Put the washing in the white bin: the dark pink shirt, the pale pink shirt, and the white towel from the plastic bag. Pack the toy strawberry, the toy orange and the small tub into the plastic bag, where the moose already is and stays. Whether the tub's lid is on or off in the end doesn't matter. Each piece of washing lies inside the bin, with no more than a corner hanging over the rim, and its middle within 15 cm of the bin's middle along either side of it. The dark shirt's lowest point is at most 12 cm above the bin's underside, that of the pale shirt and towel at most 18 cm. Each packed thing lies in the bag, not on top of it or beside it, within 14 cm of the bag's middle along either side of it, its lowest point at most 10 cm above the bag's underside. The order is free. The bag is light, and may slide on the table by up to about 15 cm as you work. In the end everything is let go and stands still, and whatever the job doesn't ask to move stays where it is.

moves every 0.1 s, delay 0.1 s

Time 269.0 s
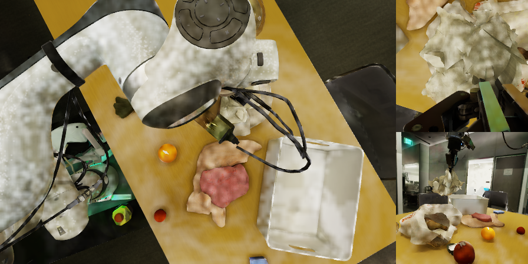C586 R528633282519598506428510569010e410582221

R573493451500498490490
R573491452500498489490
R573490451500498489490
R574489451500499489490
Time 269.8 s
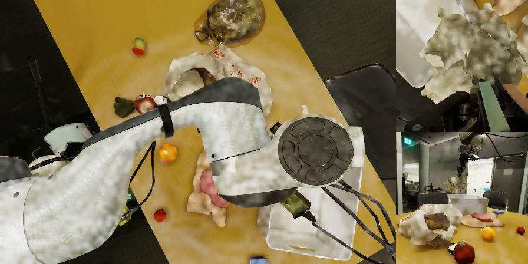C586 R567635249538593502434525571010e426587221

R578490453501498489490
R579490454502499489490
R574502459502498491490
R569514464502498493490
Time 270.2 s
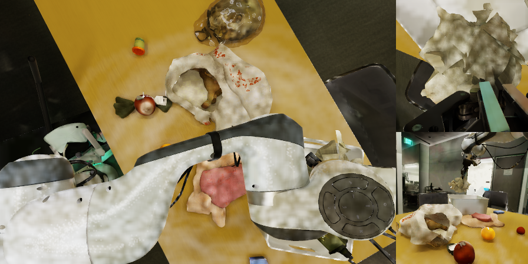C586 R588636231547589499439533572010e438593221

R554531477502498498490
R541543487502497501490
R527549498503497504490
R518550504503497505490
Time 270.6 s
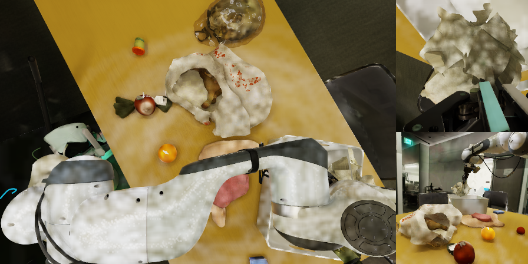C586 R602652221546589498439533572010e452602220

R512548506503497505490
R509547506504497506490
R507548506504497506490
R507549505504497506490
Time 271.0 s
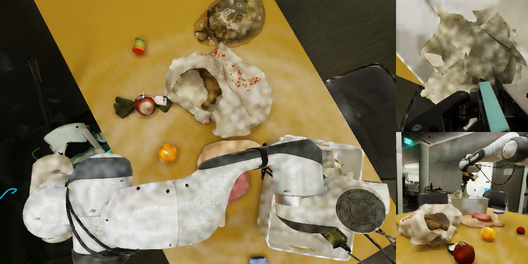C586 R603669221539592497437529572010e458608220

R507549505504497506490
R508548506504497506490
R509537506505497504490
R509527507505497503490
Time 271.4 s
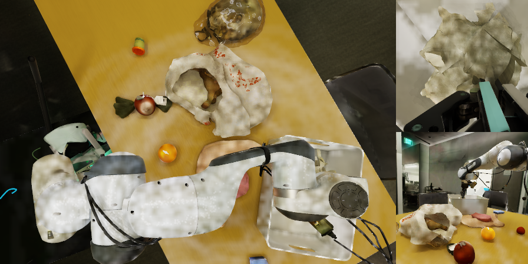C586 R603688221531595496435524572010e463614221

R507514505505497502540
R506503505505497501540
R504498505505497501540
R503495507505497501540
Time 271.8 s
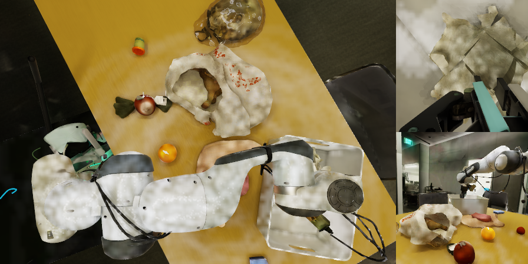C586 R604694220529595496434523572025e466618221

R502493508506497501540
R501493508506498501540
R501493506505498501531
R501494503503499500521
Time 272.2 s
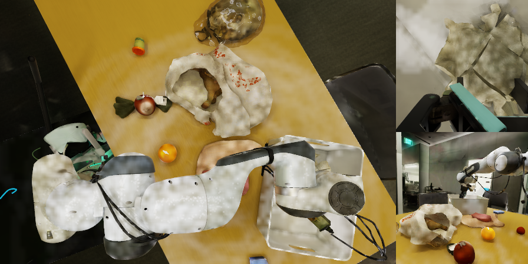C586 R605694222529596499433521571063e466619220

R501496502501499500512
R500498501
hold
hold
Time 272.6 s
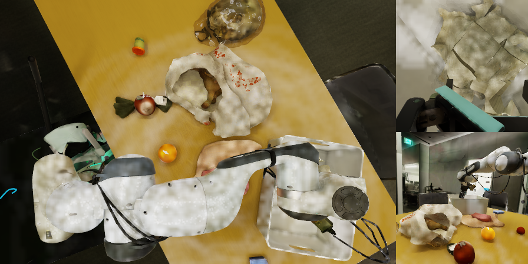C586 R605692222529596501432519571080e466619220

hold
hold
hold
hold
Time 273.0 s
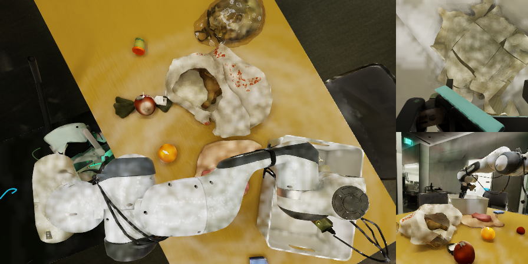C586 R605693222529596501432519571080e467619220

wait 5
R498486500
R497471499
R493446499
R489426498
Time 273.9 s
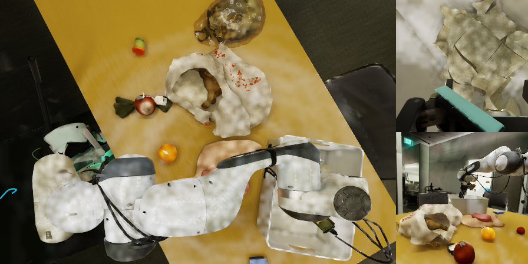C586 R605690223529596501432520571080e466619219

R474418489504503503500
R461419480507506505500
R443446466513511509500
R429472456519515511500
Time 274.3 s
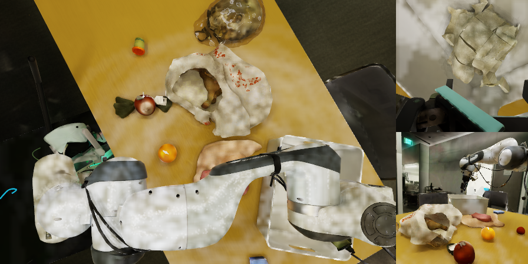C586 R600667220528596504433516573080e461612217

R419498450522517513500
R411513449524518514500
R406519453524517515500
R404519456524516514500
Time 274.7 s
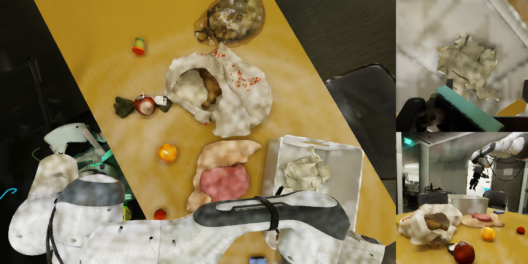C586 R582663204519596520446493584080e451601210

R404517458524516514505
R405516459524517513505
R406517461524517513505
R408520463524517512500
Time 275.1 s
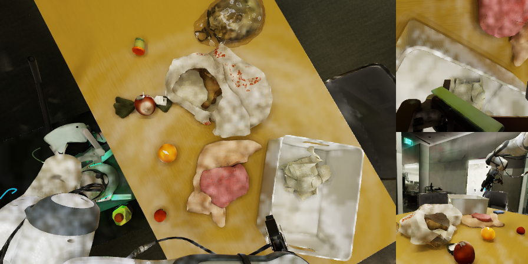C586 R555670187510590543466463586085e439593203

R423531482521515510500
R439542500517512508500
R461540517511508505500
R478535526506504503500
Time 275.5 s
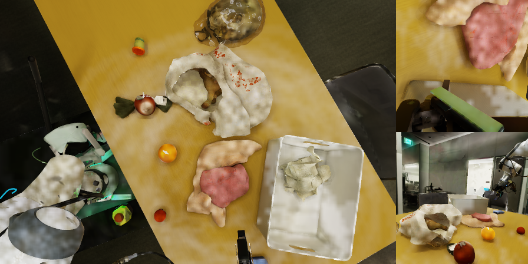C586 R536680180507581558481444581086e432590200

R490520521502503500500
R495509515
R496501509
R496498505
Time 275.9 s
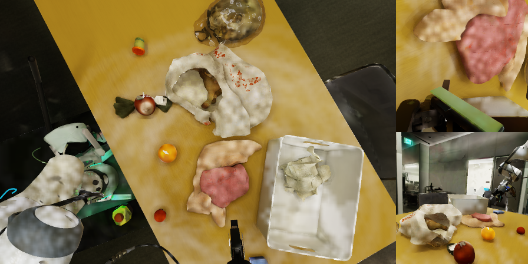C586 R534685185506580560482442579086e432590200

R495498503
R495499503
R495500503
R496500503
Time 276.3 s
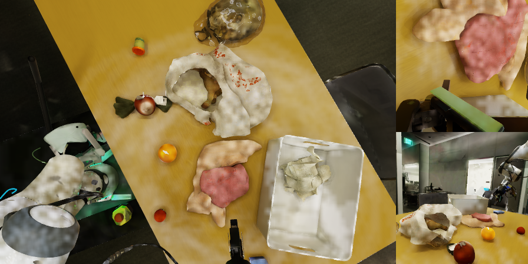C586 R534685185508580559483442580086e431589201

R498500502
hold
hold
R502500499
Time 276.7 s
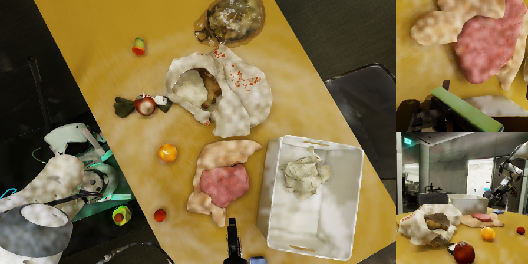C586 R533685186509580559483443580086e429589201

R502500499
R502500499
R502500499
R502500499
R502500499
R502500499
R502500499
R502500498
R502500498
R502501499
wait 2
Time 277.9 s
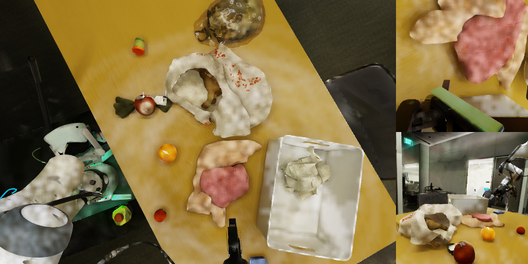C586 R533684186509580559483443580086e429589201

hold
hold
hold
hold
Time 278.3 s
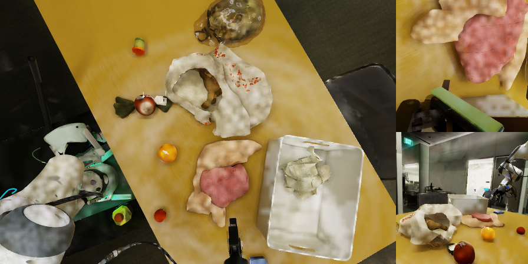C586 R533685186509580559483443580086e430589201

hold
R500510508
R500521516
R502539529
R502554538
R502559541
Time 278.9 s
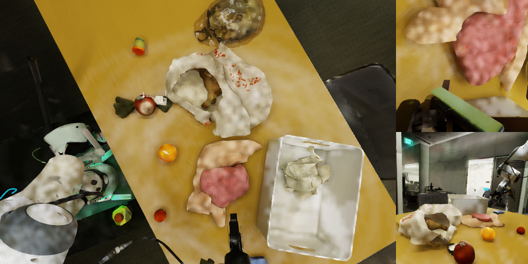C586 R535692191509579560484441580086e432590202

R501559541
R499548532
R498538524
R498528516498499498500
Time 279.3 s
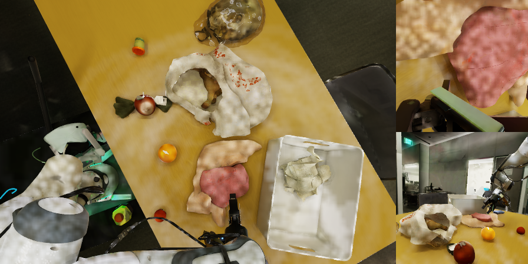C586 R537707203508579560486441579086e437592203

R498522513498499497500
R497514508498499497500
R496509505498498497500
R495505502498498497460
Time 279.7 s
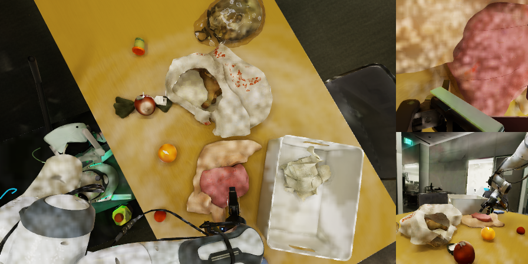C586 R537712206508579560486441580086e439593204

R495503500498498497460
R495503500499498497460
R495503500499498497460
R495503501499498498460
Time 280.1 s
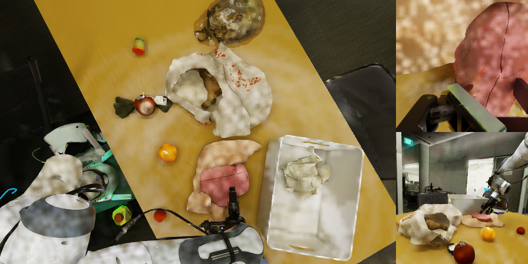C586 R537712206509580560485441580057e439593204

R495502501499499499460
R494503501499499500460
R494505501499500501467
R494506499499500501477
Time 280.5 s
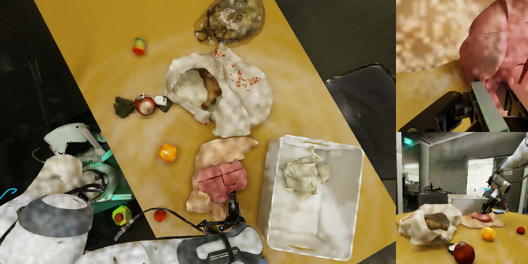C586 R537711206510580560483442580023e438593204

R495505498499500501477
R495505498499500501477
R495505499
R495505499
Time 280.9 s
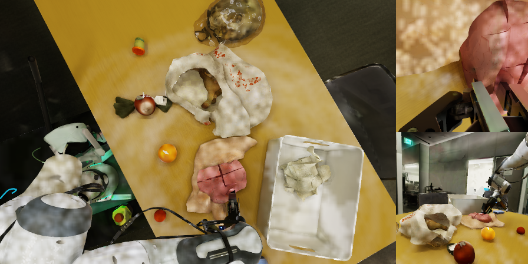C586 R537712206510580560483442580023e438593204

R495505499
R495505499
R495505499
R495505498
R495505498
R495505499
R495505499
R496505499
R496505499
R496505499
R495491498498500501490
R494478498497502500490
R493453497494504499490
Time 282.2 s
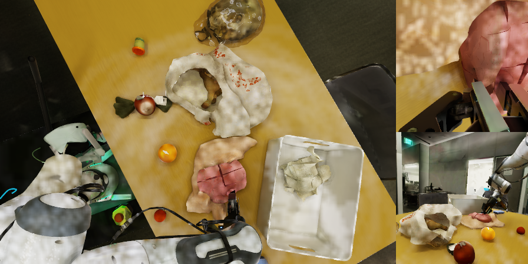C586 R537711206510580559483443580022e436591205

R493430496492505498490
R492411496490507498490
R490400497490508497490
R487397497490509498490
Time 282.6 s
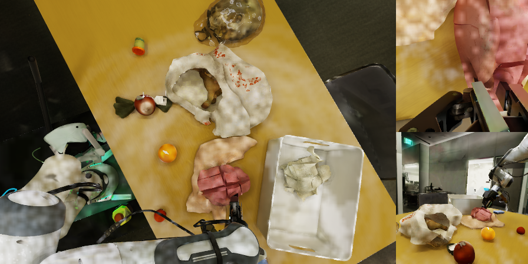C586 R538695206515583553484449584022e427587207

R485399497490509498490
R485402496490509499490
R486405496490509499490
R503410493489510499490
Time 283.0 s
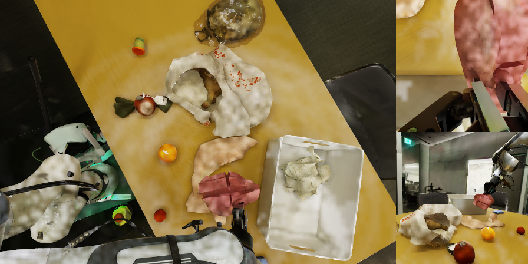C586 R536666205524587544488458590022e409582210

R520415489487512499490
R548437485486513499490
R569459481485513499490
R586481478485513499490
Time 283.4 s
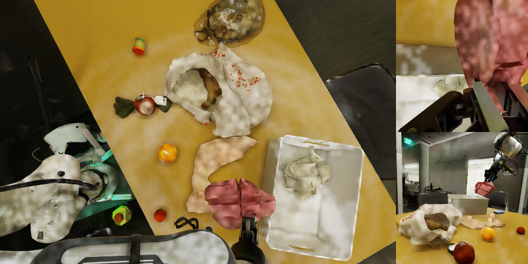C586 R541643203533589531495469595022e404582212

R599495475485513498490
R606502474486513498490
R608501474486513497490
R605505474487513498490
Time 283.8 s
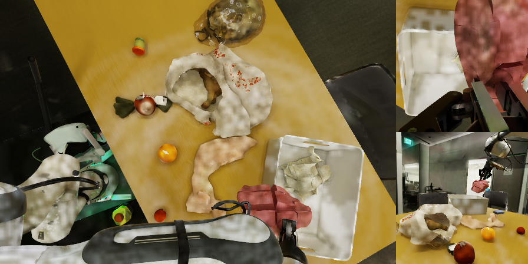C586 R564641198539591515504483598022e420585211

R602508475487512498490
R586525478489511500490
R571540480491510502490
R548552483494508505490
